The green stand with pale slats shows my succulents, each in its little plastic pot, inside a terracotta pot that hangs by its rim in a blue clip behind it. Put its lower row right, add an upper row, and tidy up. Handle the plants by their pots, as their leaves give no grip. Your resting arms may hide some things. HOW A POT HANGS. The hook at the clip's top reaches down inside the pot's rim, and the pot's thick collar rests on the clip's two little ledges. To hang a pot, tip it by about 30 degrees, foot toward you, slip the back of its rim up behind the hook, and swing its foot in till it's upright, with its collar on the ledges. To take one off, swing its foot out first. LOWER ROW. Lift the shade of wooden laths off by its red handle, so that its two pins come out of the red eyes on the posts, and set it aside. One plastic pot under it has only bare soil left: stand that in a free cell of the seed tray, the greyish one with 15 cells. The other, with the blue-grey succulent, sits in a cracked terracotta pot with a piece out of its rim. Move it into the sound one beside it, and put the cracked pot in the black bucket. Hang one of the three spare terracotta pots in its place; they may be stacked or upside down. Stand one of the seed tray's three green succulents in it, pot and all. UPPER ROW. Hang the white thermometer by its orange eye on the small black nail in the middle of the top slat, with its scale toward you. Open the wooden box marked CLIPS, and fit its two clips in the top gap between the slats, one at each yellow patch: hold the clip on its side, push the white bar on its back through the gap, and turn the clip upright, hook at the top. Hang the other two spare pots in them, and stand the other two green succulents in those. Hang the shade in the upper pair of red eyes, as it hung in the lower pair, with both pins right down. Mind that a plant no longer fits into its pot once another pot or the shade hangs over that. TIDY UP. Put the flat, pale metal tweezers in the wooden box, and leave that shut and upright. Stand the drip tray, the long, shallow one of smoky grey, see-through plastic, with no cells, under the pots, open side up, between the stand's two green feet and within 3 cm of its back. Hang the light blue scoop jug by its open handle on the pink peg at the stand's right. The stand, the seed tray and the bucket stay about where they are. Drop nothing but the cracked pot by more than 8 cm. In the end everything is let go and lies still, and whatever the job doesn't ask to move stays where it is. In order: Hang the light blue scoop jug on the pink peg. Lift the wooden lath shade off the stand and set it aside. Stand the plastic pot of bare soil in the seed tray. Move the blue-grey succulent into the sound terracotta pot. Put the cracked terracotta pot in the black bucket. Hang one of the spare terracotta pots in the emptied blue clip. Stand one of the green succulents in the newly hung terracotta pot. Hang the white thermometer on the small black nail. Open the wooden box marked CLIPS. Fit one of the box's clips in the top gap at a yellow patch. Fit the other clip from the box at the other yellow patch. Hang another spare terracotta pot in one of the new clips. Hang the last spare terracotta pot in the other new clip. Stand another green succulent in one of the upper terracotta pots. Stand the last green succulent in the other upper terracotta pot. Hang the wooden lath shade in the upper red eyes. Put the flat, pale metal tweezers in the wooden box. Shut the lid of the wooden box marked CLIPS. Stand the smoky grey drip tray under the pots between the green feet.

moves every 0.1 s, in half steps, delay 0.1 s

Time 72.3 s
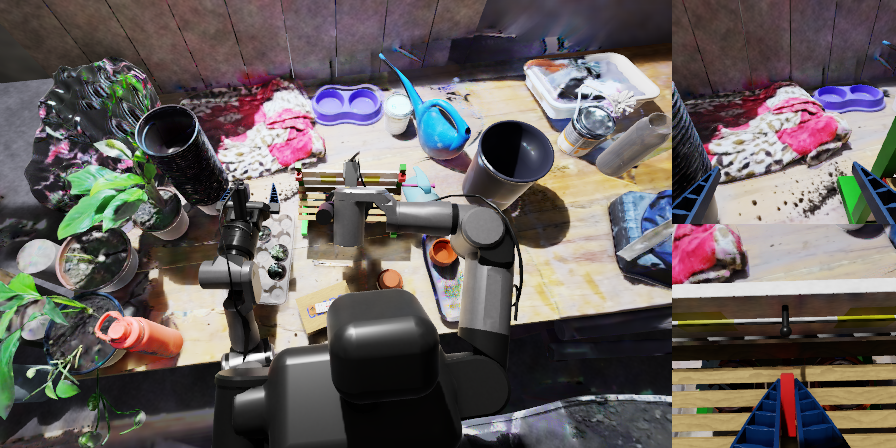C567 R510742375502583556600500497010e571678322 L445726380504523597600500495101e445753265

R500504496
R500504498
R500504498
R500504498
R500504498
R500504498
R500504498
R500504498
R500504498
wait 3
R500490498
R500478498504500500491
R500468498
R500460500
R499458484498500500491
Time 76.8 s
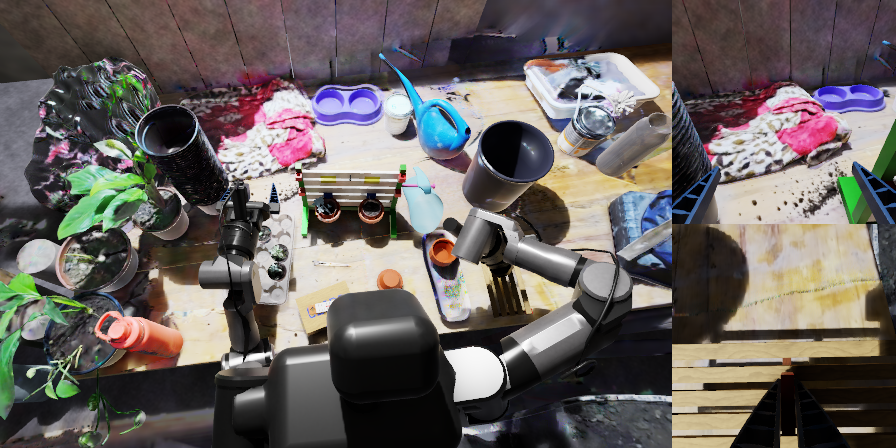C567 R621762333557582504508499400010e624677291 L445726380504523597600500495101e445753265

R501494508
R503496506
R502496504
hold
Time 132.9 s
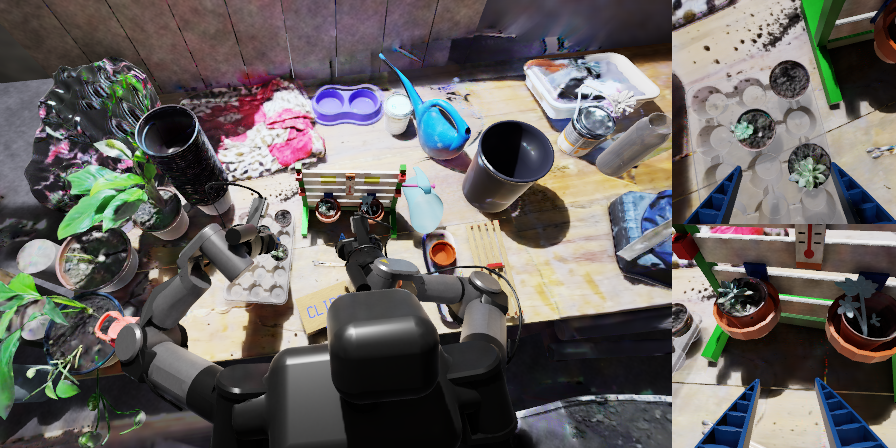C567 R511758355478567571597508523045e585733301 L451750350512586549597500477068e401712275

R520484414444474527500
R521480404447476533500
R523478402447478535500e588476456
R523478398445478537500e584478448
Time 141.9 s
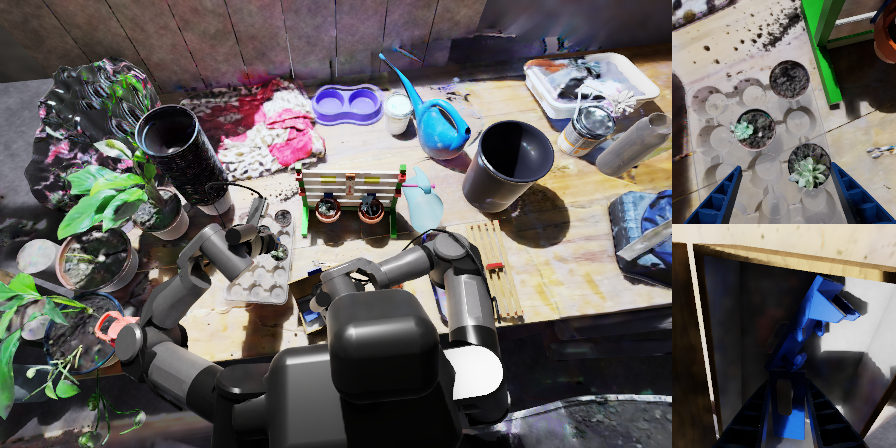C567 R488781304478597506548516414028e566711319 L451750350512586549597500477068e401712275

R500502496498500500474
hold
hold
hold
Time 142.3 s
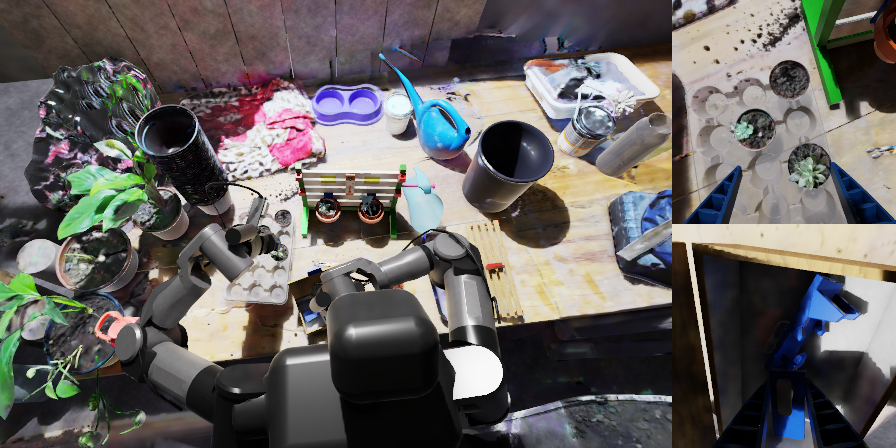C567 R488781303478597506548516414028e566711319 L451750350512586549597500477068e401712275

hold
R502468498 L510452499487504487500
R502436498 L522404498474508474500
R497410510500504504490 L531376511470506461500
R495408514497508506490 L539386509465506451500e514428549
R497398528479526512490 L545420506464502439500e509452529
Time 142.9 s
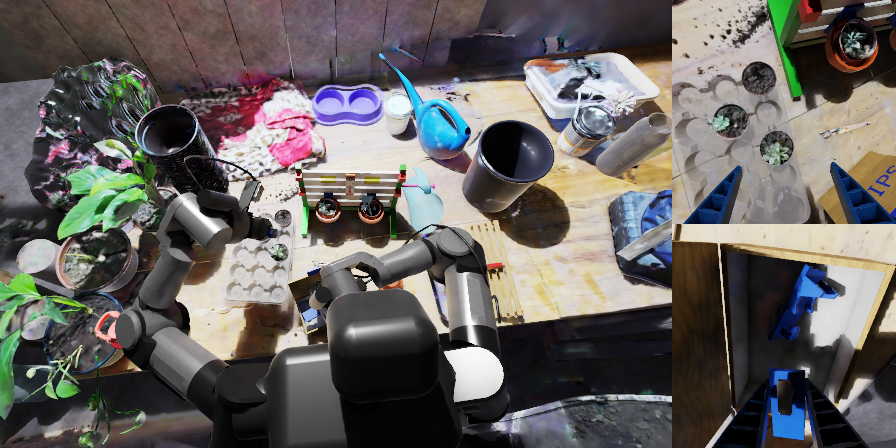C567 R488769302478597503546513412028e567705320 L456733349533590530593474474068e404705283

R497390538463540517490 L541446506466494437500
R499386550460548522490 L544478502466492433500
R498388544458548522490 L546488502468492431500
R498390546458548522490 L542510502468490431500e511562487
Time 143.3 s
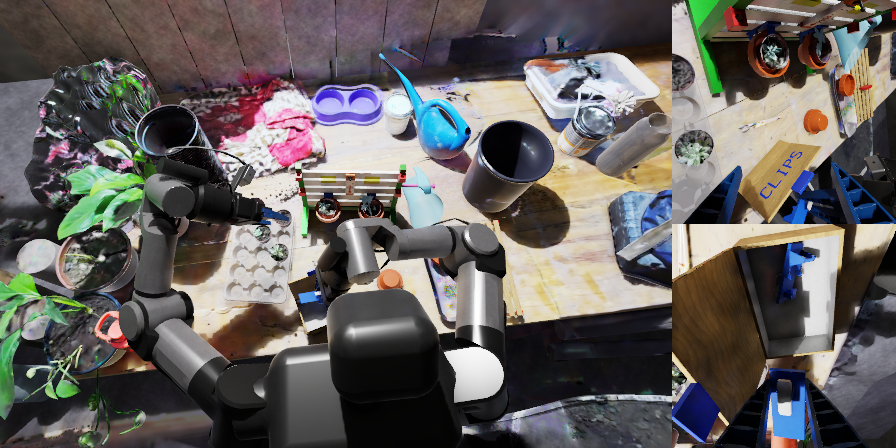C567 R488750307467594488525496403028e574700321 L465723349566574513575435485068e406702288

R498392546458548522490 L544520502470488430500e514574479
R500406546456550522490 L542552500470480432500
R500420546454550524490 L542572500472476432500
R502444546454550522490 L534600499477474444469
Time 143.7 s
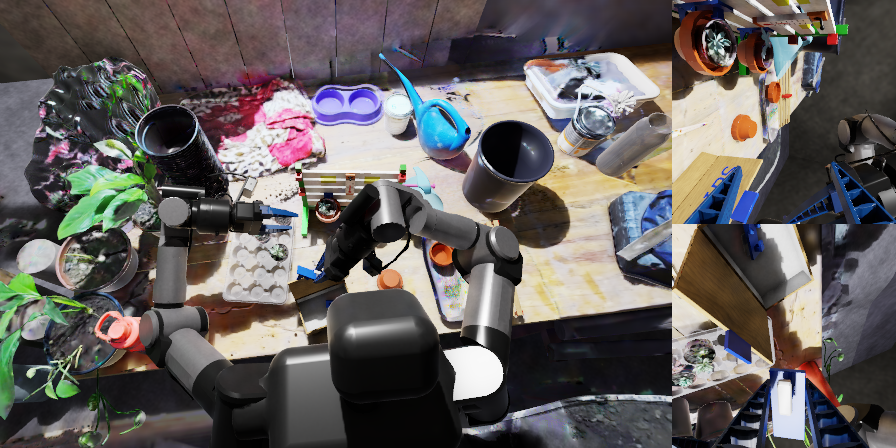C567 R487727315445579473492462408028e584699319 L475728350595529510529405509068e411720282

R504462546454550522490 L530614501482472453469
R504484544452550522490 L516572499490482473481e544568458
R506496546452550522490 L506526495495494490500e523528484
R506514544452548520490 L498494502
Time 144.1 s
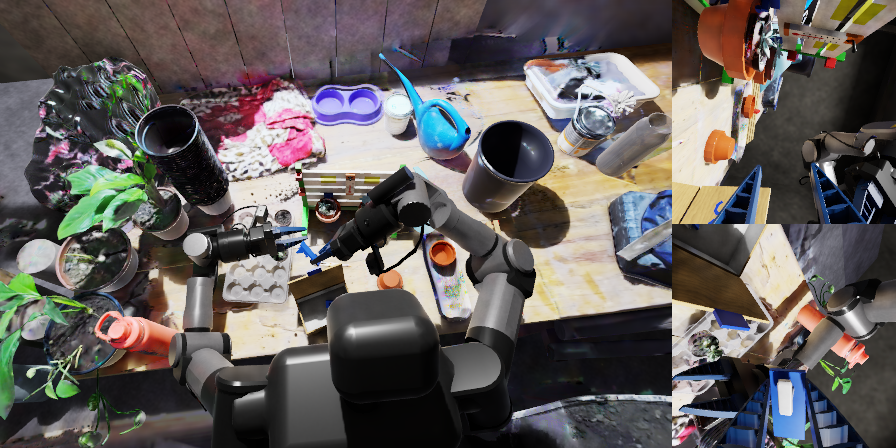C567 R487720323426561472473435429028e592705315 L480745350597506522501402522038e419737273

R506526542454548520490e535572447
R506542540454548522490e532580437
R504550540452548524490
R506564540450548523490
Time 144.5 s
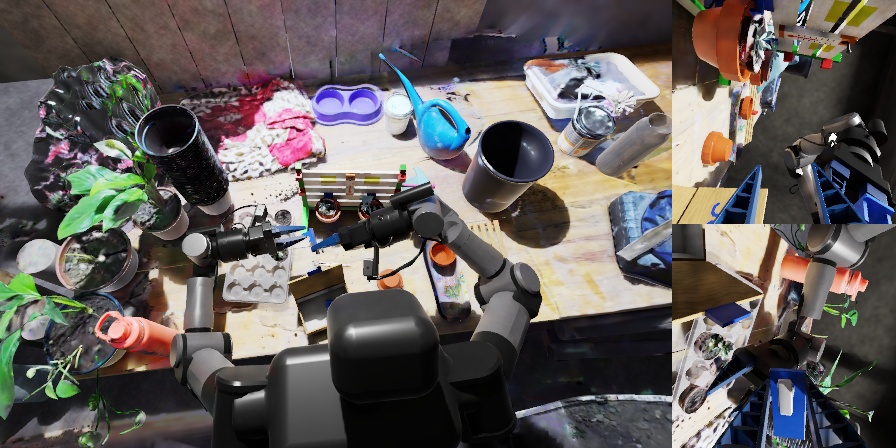C567 R487724332410540484467412466028e600719305 L480744350597505523500402521038e419737273

R506570540452548520490
R505574538452548520490
R503576536452546520490
R502548518471526513490
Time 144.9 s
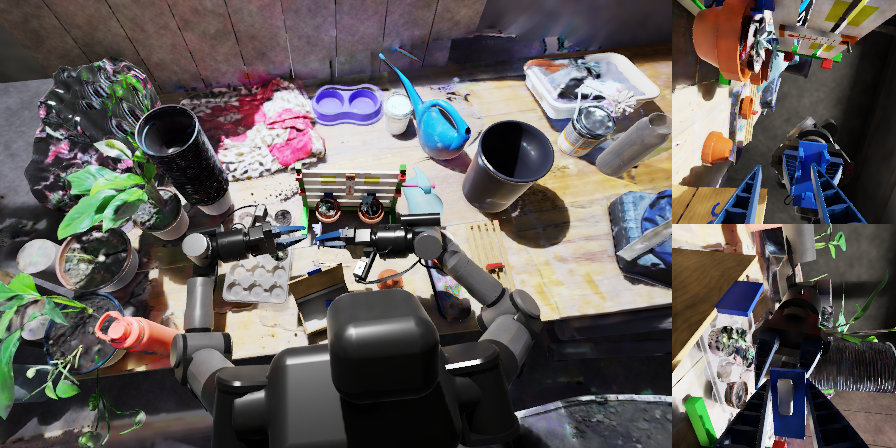C567 R488737341403523507478403509028e603732291 L480744350597505523500402521038e419738273

R502518502492508505490
hold
hold
R500496504
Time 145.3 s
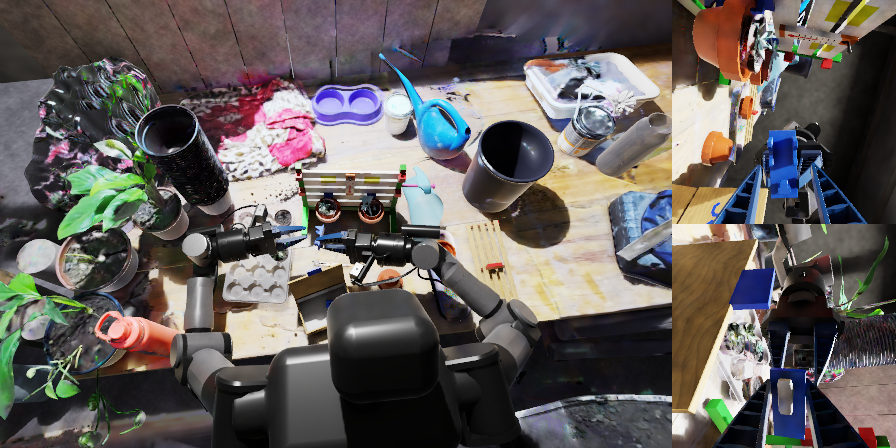C567 R488743343403519515485404524028e603736285 L480744350597505523500402521038e419738273

R500496504
hold
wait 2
L520502504500496502500
L543504506500492504500
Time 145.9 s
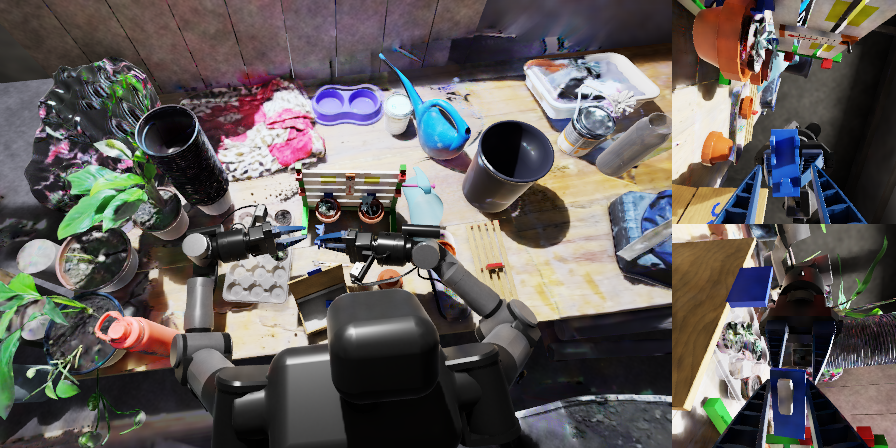C567 R488743343403519516485404523028e603736285 L480744350597505523500402521038e419738273

L544504502
L532504501
L525502506
L527500508
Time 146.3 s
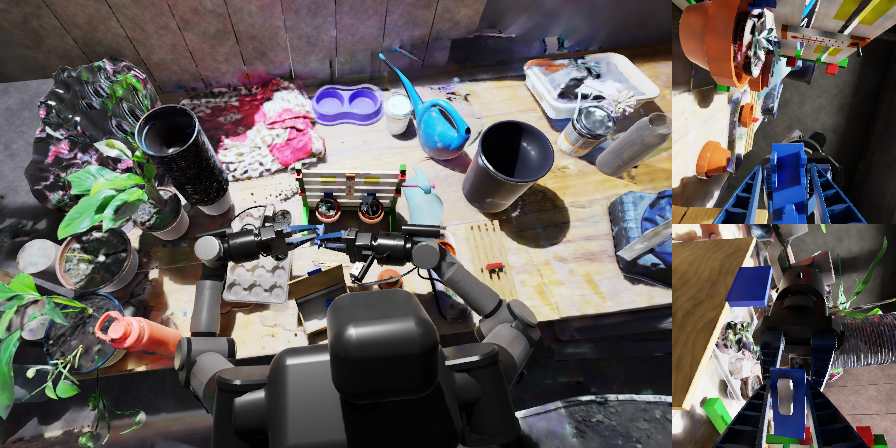C567 R488743343403519516485404523028e603736285 L487744351596507526501402521038e421740270

L518498504502500500463
L508498501502500500463
L500500500502500500474
L500500500500500500474
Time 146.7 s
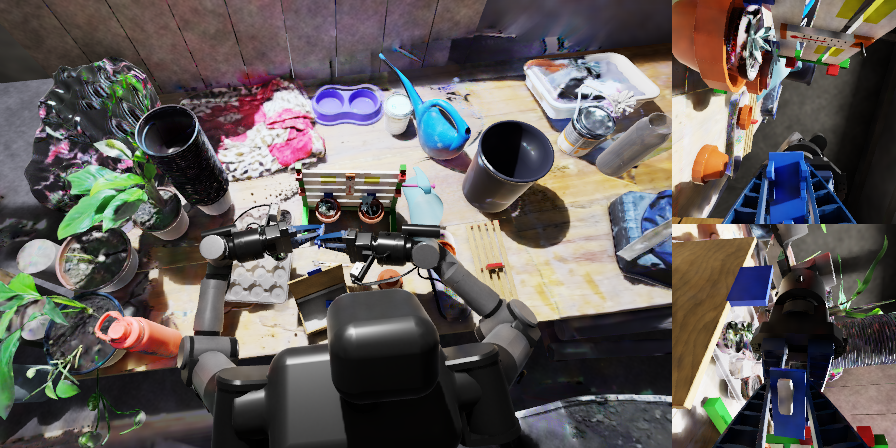C567 R488743343403519516485404523028e603736285 L490745352596506526501402521027e422741271

L502500500500500500474
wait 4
R500500498500500500514
R500500498500500500512
R500500498500500500510
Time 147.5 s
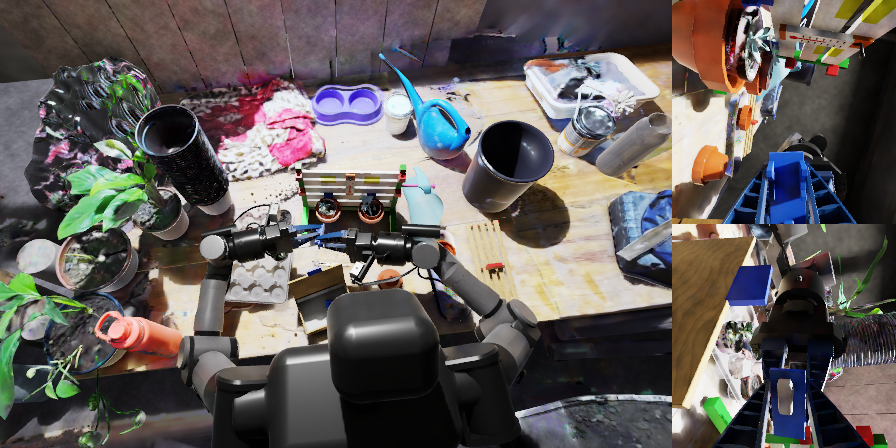C567 R488743343403519516485404523028e603736285 L491744352596506527501402520027e422741271

R500504500
R500504500
hold
R540494494
R577488489
R602490497 L477512516495474512490
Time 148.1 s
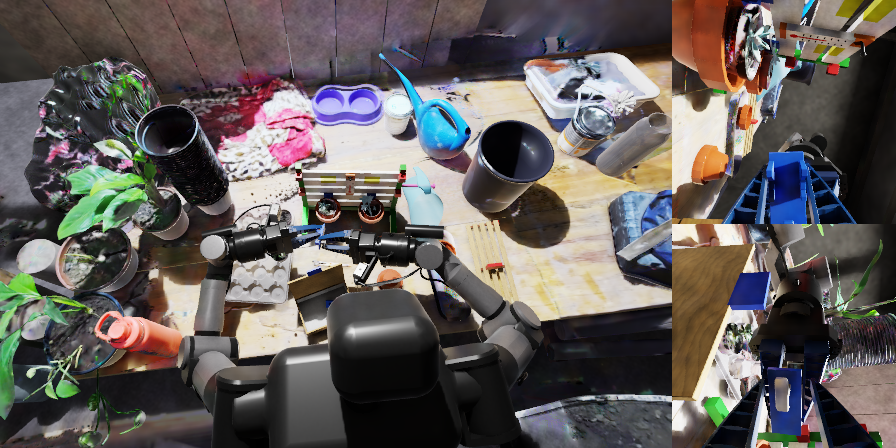C567 R492742342403518515486404523038e605735283 L491744352596506526501402520027e422741269

R607492502 L457522530492446527490
R616496514 L450520527489436531490
R621502523 L460512524486438527490
R623504527 L481506516484456522490e473484470
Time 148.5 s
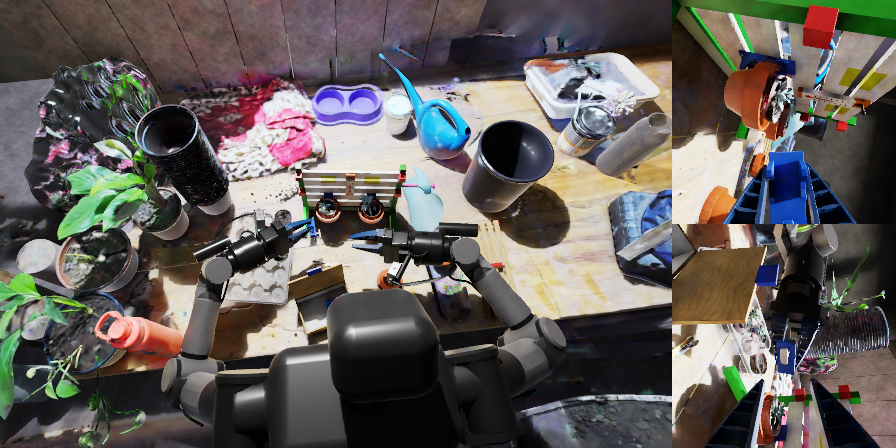C567 R514740343403518515485404523038e614731275 L482748359577525558507405531027e415741257

R576502517 L493490513485466513490e495496494
R576502517e507496491 L500478518483466512490
R549500508e502500496 L499478516487472509490
R525500512 L514448523476468504490
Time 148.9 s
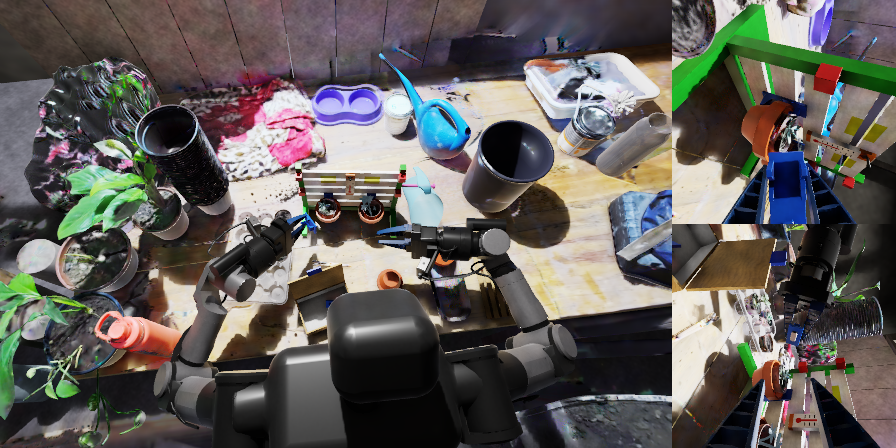C567 R531740346403519515485404523038e618729272 L479748363555541572506411546027e414739258

L525430530458456498490
L542396540461448495490
L550394544468446497490
L542422542497446508490
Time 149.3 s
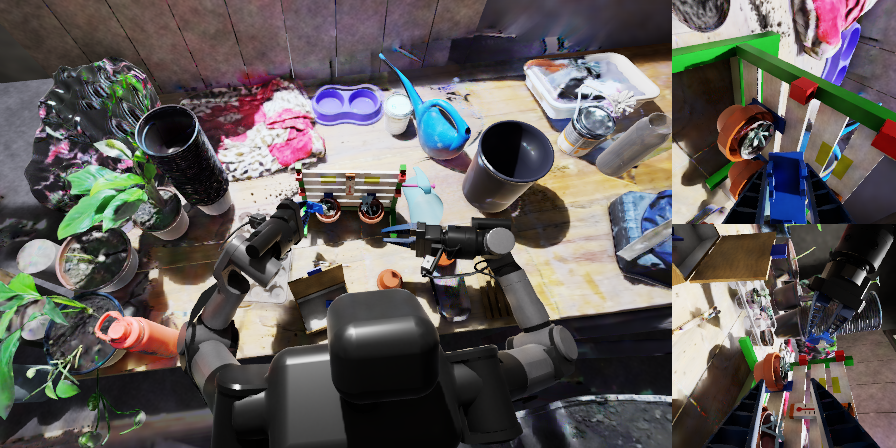C567 R532741347403519516485404523038e618729272 L483736369530563572484429569027e425736280

L532450541520446522490
L520494526535454533490e556480539
L512508521546462538490e541500514
L501528514548468542490
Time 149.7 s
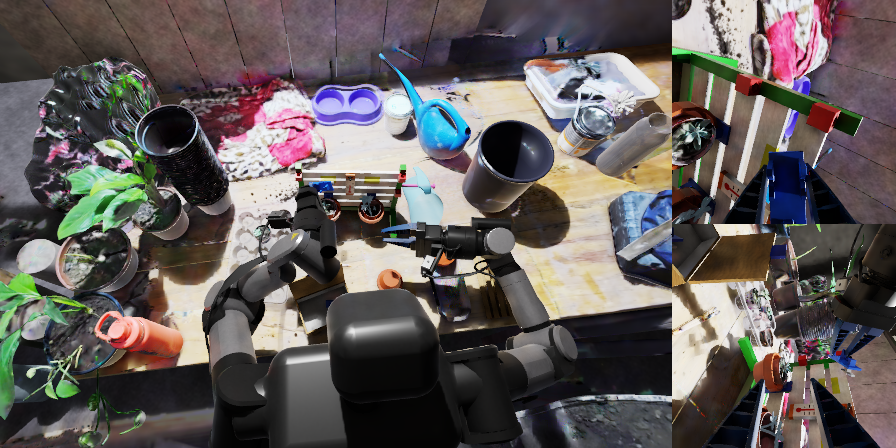C567 R532740347403519516485404523038e618729272 L486727377490550586472416546027e441728297

L501530512548470542490
L499532512548470544490
L499530514550470544490e574540475
L503520508528484526490e550532477
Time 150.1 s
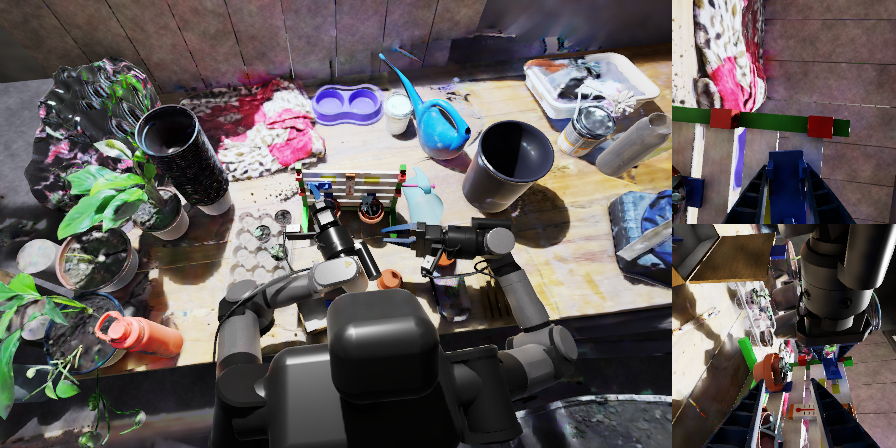C567 R532740347403519516485404523038e618729272 L484732380459509591492401506027e449732296

L502518498505496508490
hold
hold
hold
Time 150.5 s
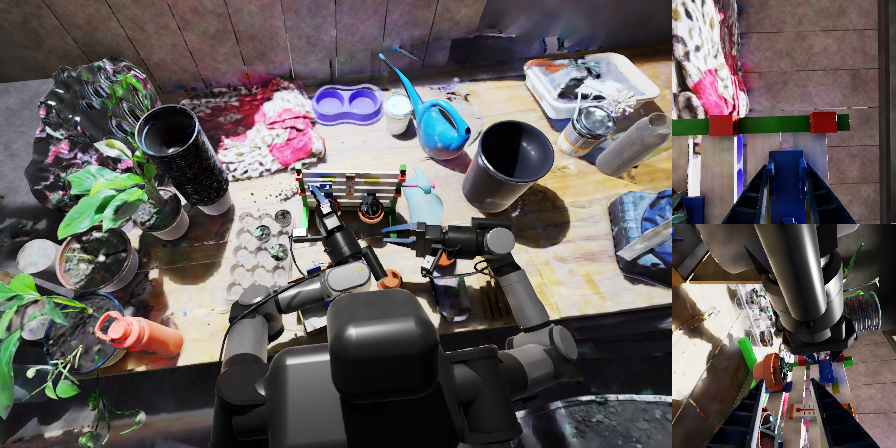C567 R532740347403519516485404523038e618729272 L485734381455499589499400499027e454736293

L502500504500504502490
L505498508500506502490
L505500510500506500490
L505500510500506500490
L501498510e501510490
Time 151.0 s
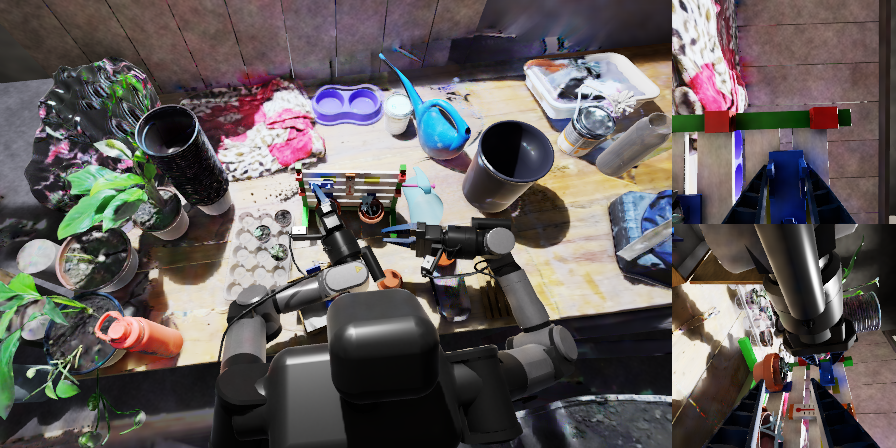C567 R532740347403519516485404523038e618729272 L486734382458499591500400499027e453736293

L499498510e505512489
L499502508
L499502508
L501500510
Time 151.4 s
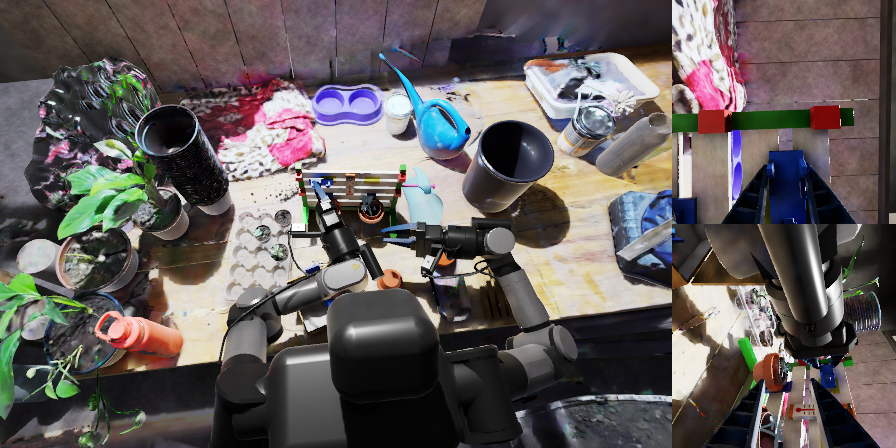C567 R532740347403519516485404523038e618729272 L486734384459499591500400499027e453737292

L501500510
L503498510
L501498510
L501498508
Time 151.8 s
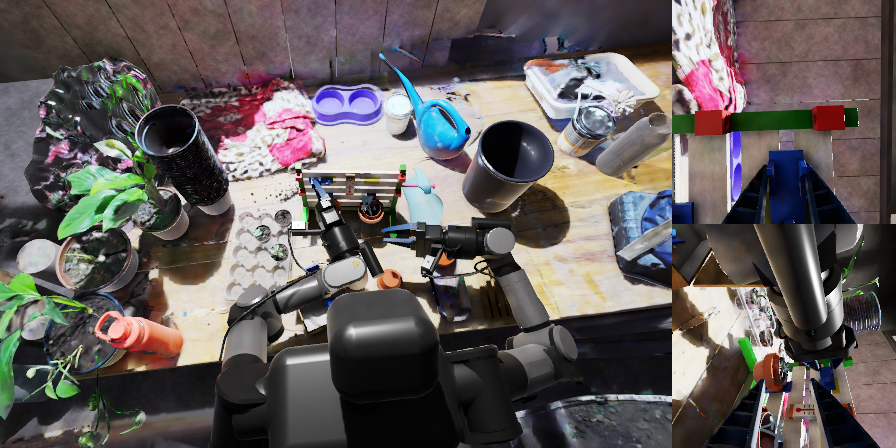C567 R532740347403519516485404523038e618729272 L486734385459499591500400499027e454737293

L503498506
hold
hold
hold
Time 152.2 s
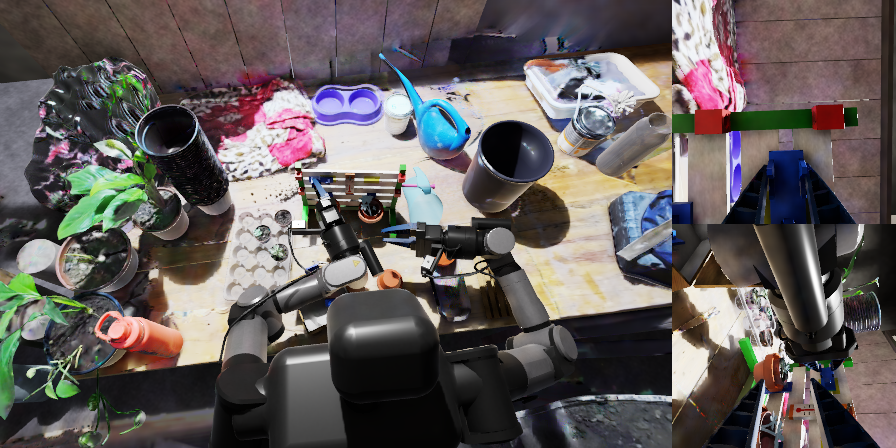C567 R532740347403519516485404523038e618729272 L486734386459499591500400499027e454737293

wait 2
L502504502501498486490
L502508502499494472490
L504514502498496454490
L506518501499500442490
L508520501498500438490
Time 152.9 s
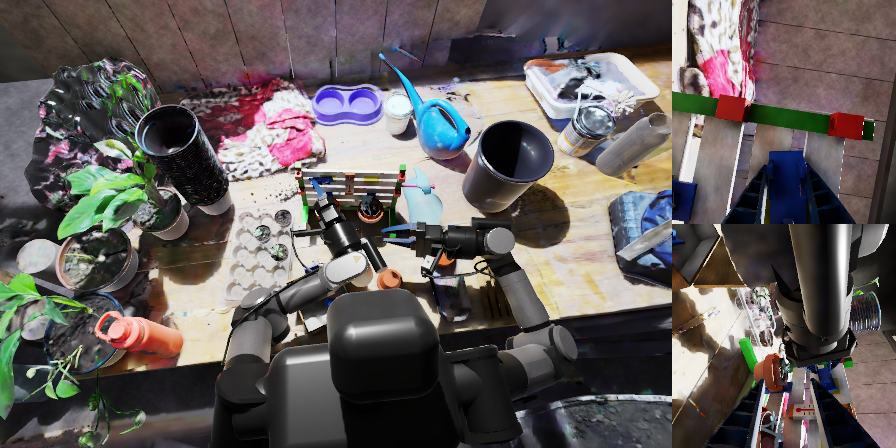C567 R532740347403519516485404523038e618729272 L486736386457510590475403499027e457738292

L510520501496500436490
L514518501498502436490
L516518501498502436490
L520516498498502436490e489506493
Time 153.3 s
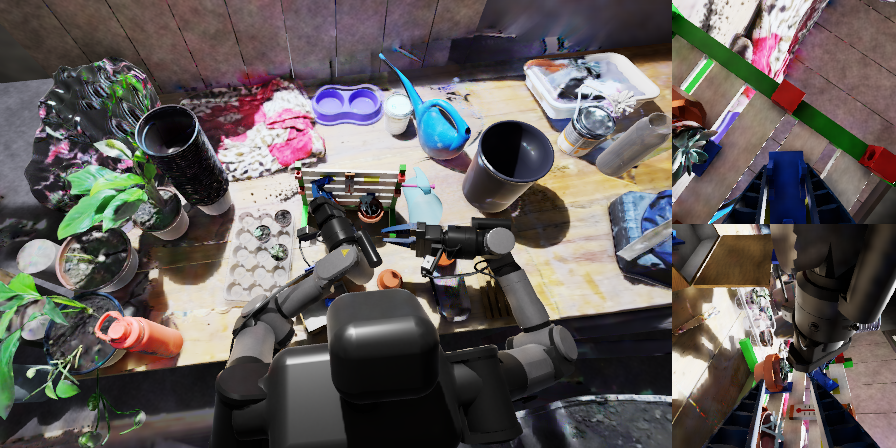C567 R532740347403519516485404523038e618729272 L488740386466528590435424500027e458740289

L520512498498500436490e486502497
L510504499499500466490
L502500500499500490490
hold
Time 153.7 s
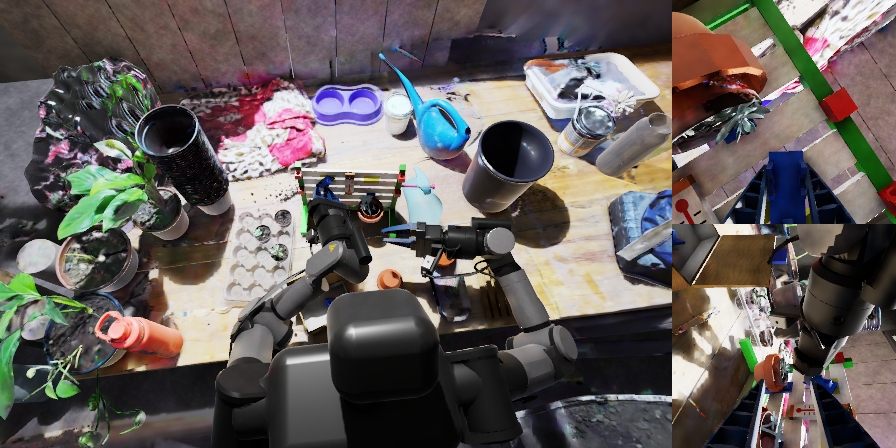C567 R532740347403519516485404523038e618729272 L491742386478539590413450501027e456741288

hold
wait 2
L500500500500500500522
L500500500500500500522
L500500500500500500518
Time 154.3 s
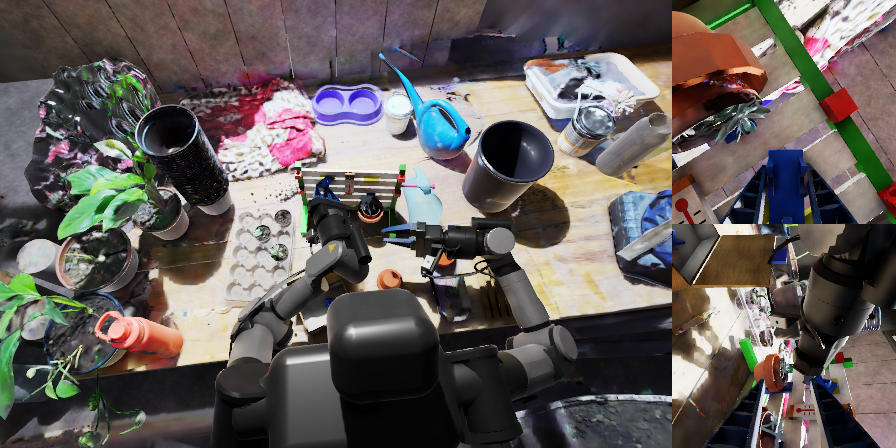C567 R532740347403519516485404523038e618729272 L491742386478539590413450501037e456741288

hold
hold
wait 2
L506504499
L514506501
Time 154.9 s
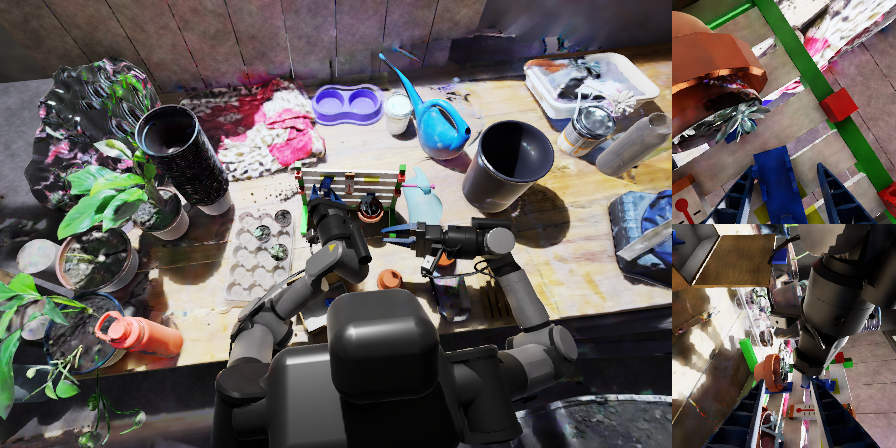C567 R532740347403519516485404523038e618729272 L491742386478539590413450501047e456741288

L520508500e496484518
L520506500e490478525
L516502503
L518504500
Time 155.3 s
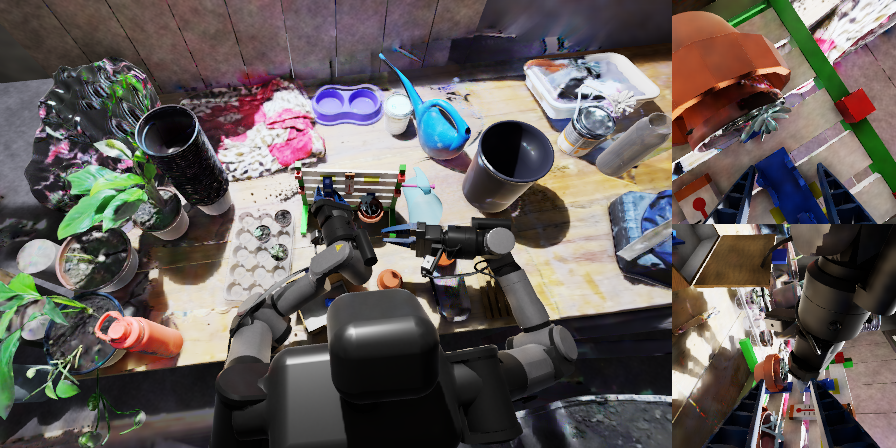C567 R532740347403519516485404523038e618729272 L494744386478539589413451501047e456739290

L514502501
L508498501e495490511
Le493490511
L500496502
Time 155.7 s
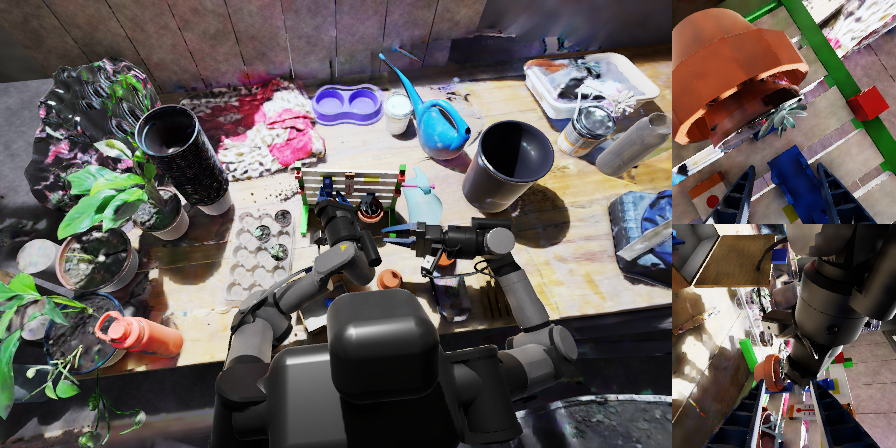C567 R532740347403519516485404523038e618729272 L496745386478539589413451501047e457738291

hold
hold
L506490477
L510480455
L517478444
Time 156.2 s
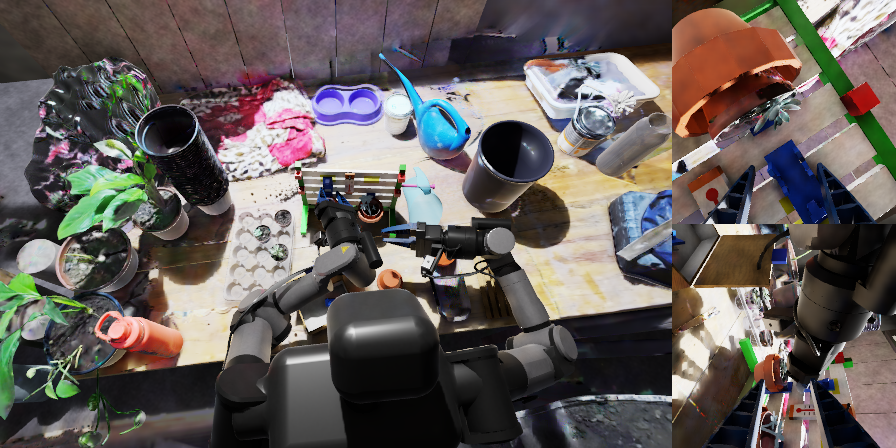C567 R532740347403519516485404523038e618729272 L496743383478539589413450500047e456738291

L517478444
L513488467e500500500
L507498489
hold
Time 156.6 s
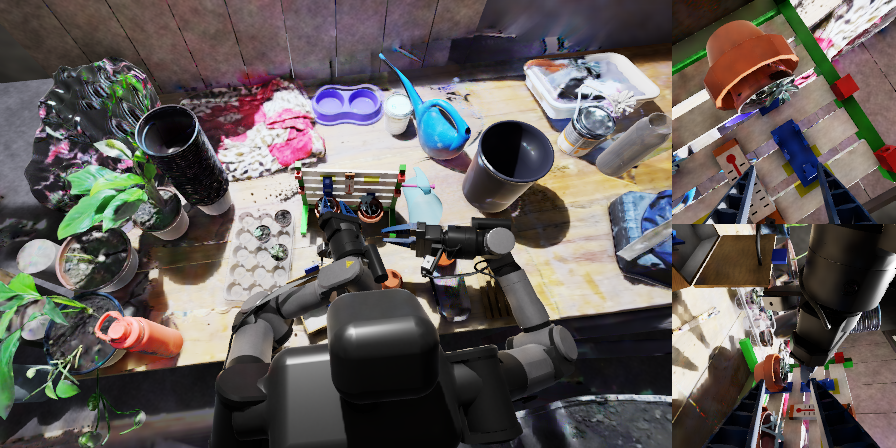C567 R532740347403519516485404523038e618729272 L499740375478539589413450501047e457739290

hold
hold
L502500500496524520500
L504500502492548543500
L500500502490556549500
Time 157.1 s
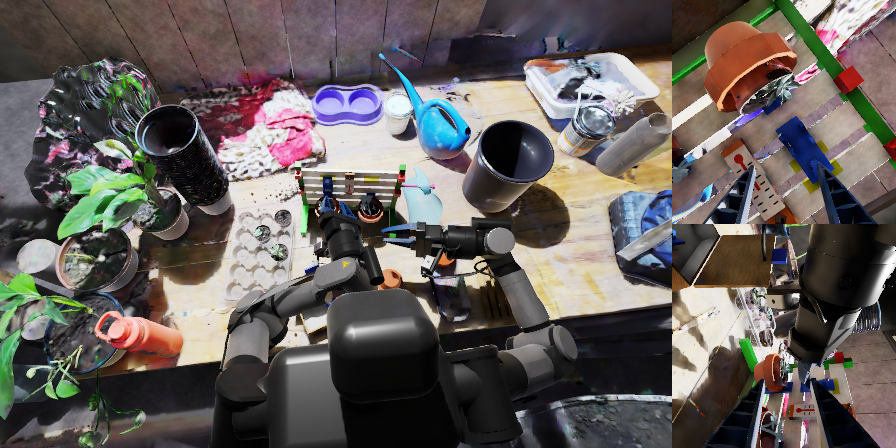C567 R532740347403519516485404523038e618729272 L499740375485539591420441512047e452737291

L504500500490556549500
L504496502490556549500
L502496502490556549500e426452509
L500494502492556547500e432444508
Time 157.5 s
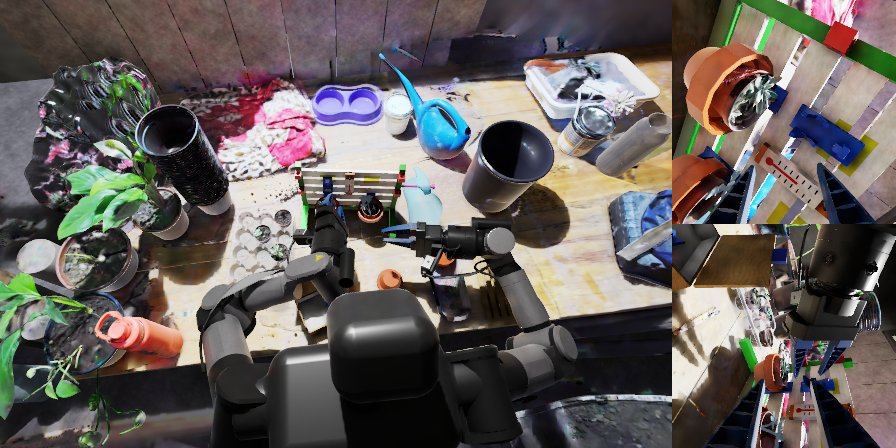C567 R532740347403519516485404523038e618729272 L501742374508546588459421545047e434729294

L502496502492556545500
L500492500492556547500
L500492496494556547500
L503490490494556547500
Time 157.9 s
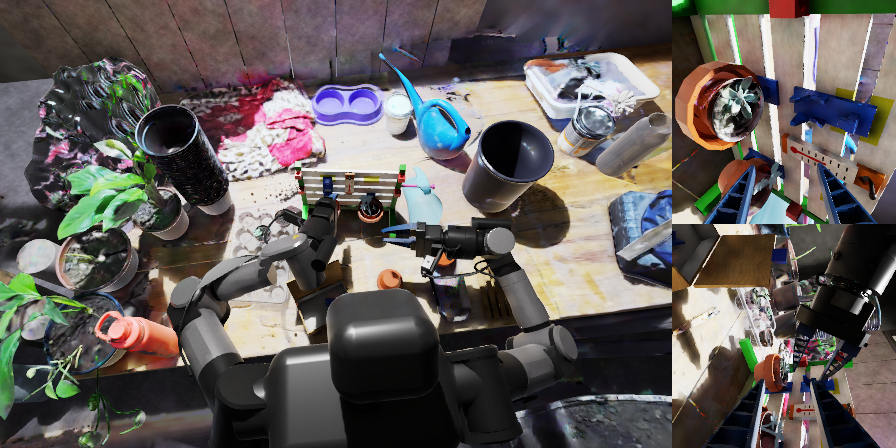C567 R532740347403519516485404523038e618729272 L502742374524557579503418558047e423717296

L502492482494556547500
L505488471496560545500
L507488463496560543500
L510484451497562538500
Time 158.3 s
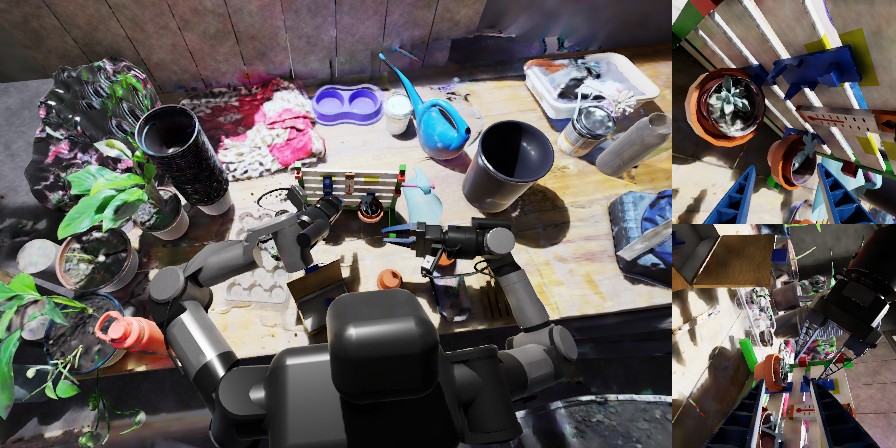C567 R532740347403519516485404523038e618729272 L503741367534572561559433545047e418699299

L511480439497564536500
L511478419499564532500
L515474404499566530500
L516480392501570528500
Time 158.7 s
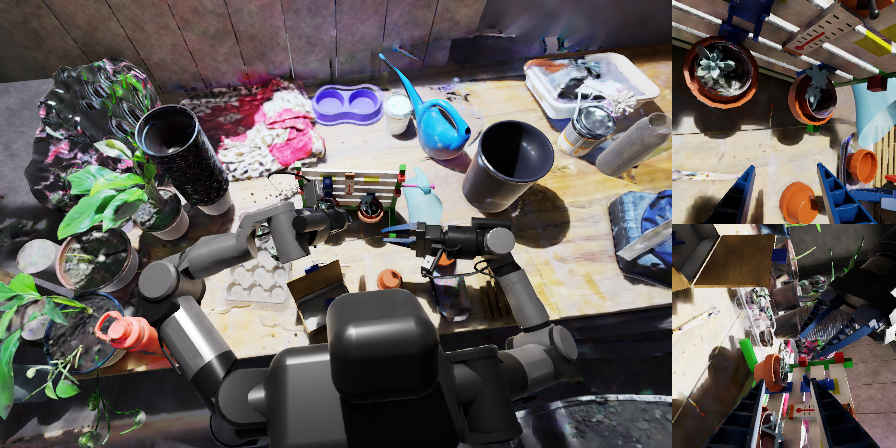C567 R532740347403519516485404523038e618729272 L506738352539583541588454510047e418689300

L514482390502570524500e506482503
L507500397502570526500
L504512407503570528500
L499528420505568530500
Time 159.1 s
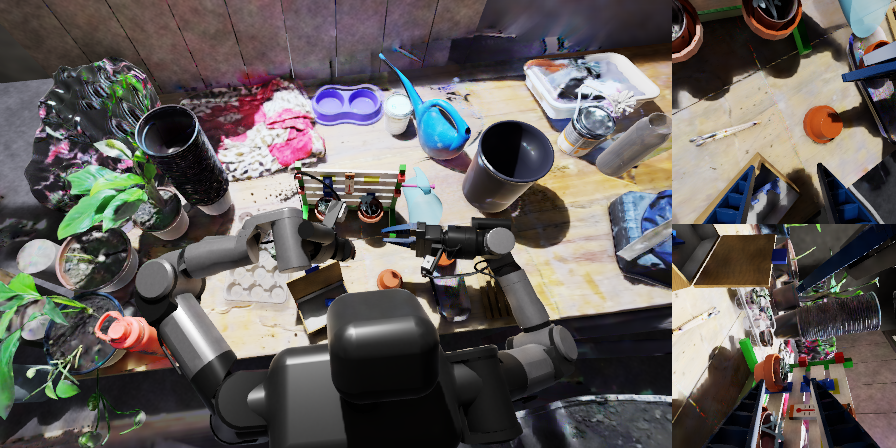C567 R532740347403519516485404523038e618729272 L507737331538590522588472462047e420685301

L494540428507568532500
L486554437507568534500
L483562445507568534500
L480572456509568533500e542526520
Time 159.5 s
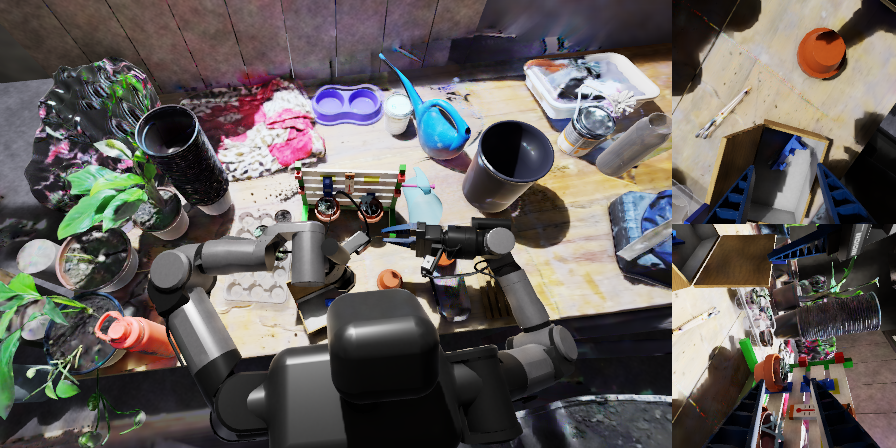C567 R532740347403519516485404523038e618729272 L505746317524597511563493423047e426685305

L476580462511568535500e544528520
L474586462511568535481
L473588464511568535481
L484552479506538520489
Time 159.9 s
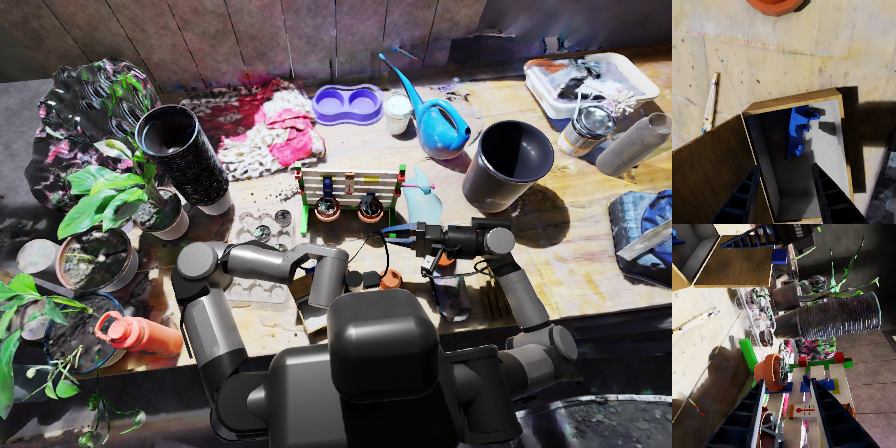C567 R532740347403519516485404523038e618729272 L500762310505599513518512402035e434690309

L493516491501510506500
hold
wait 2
L502526502500502502500
L505552506
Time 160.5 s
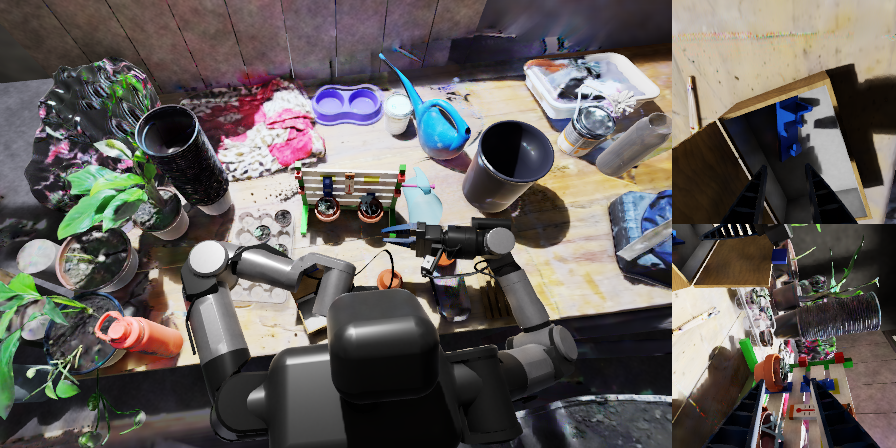C567 R532740347403519516485404523038e618729272 L499766308500599514507514401029e437692310

L502556500
L500544500
L500530496496500500500
L499520492492500501500
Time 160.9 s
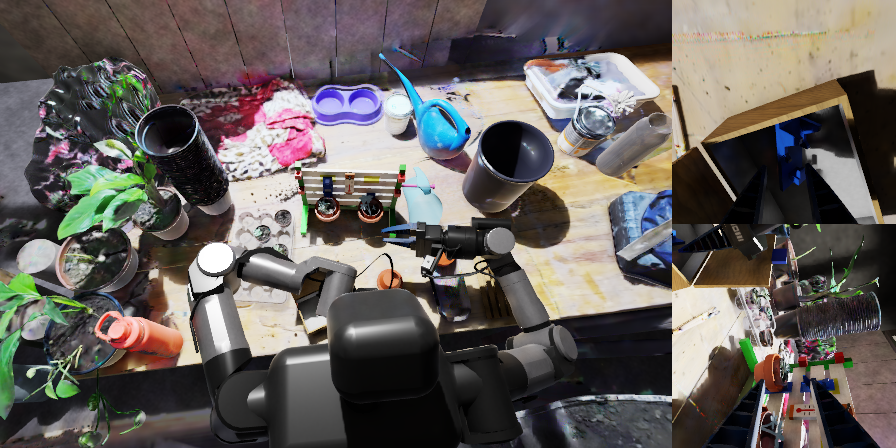C567 R532740347403519516485404523038e618729272 L499776309500599514506514401029e438697310

L501510488486500499487
L503502484482500500487
L501500492490500499477
L502500498498500498483
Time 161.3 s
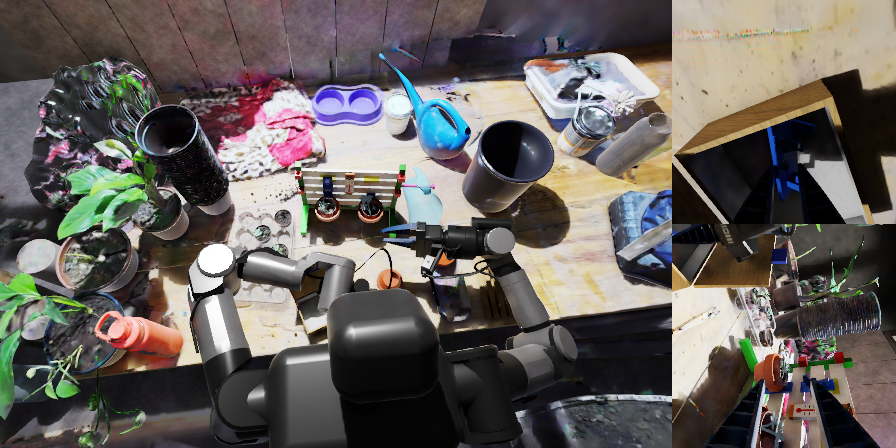C567 R532740347403519516485404523038e618729272 L499777307499600506505506400017e438698309

L500502500500498500495
hold
hold
hold
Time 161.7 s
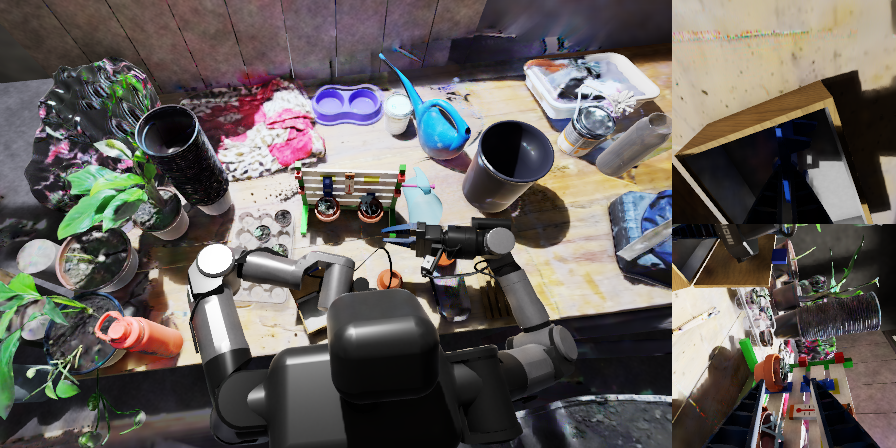C567 R532740347403519516485404523038e618729272 L499777307500600505506505400005e438698309

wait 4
L500500500500500500514
L500500500500500500508
L500502498500500500505
L500502498
hold
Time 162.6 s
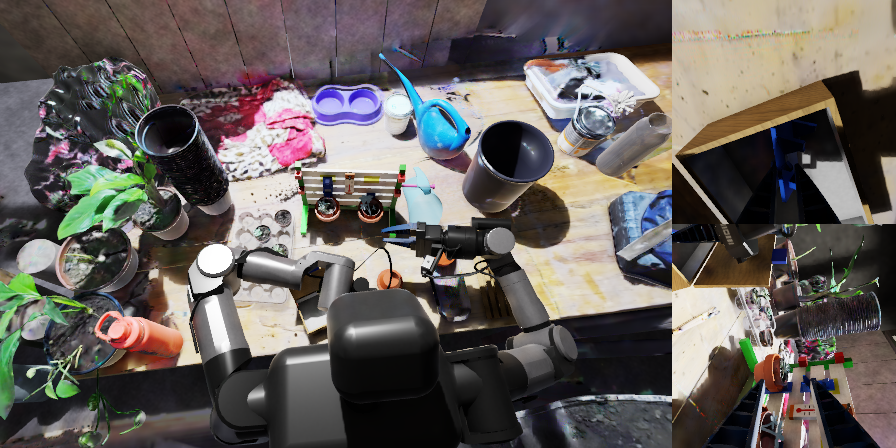C567 R532740347403519516485404523038e618729272 L499778307500600505506505400013e438698309

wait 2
L502500496498496500500
L501500492496494500500
L501500492496492500500
L503500494496490500500
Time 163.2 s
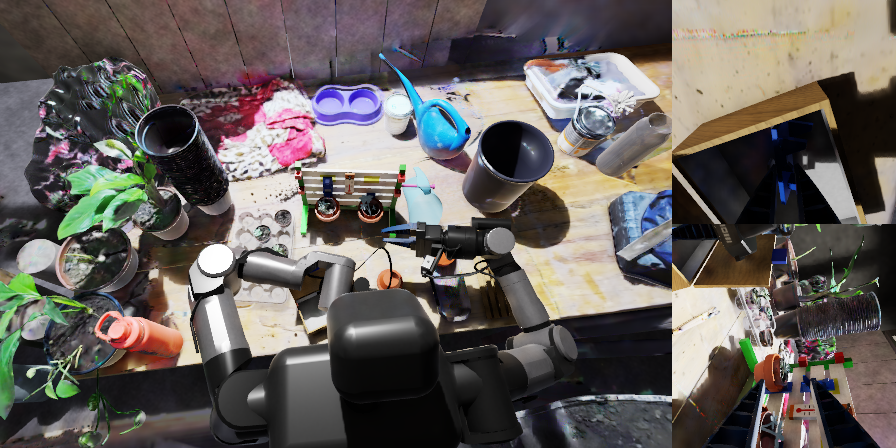C567 R532740347403519516485404523038e618729272 L499778306499600504508504400013e438699309

L502500496498494500500
hold
hold
hold
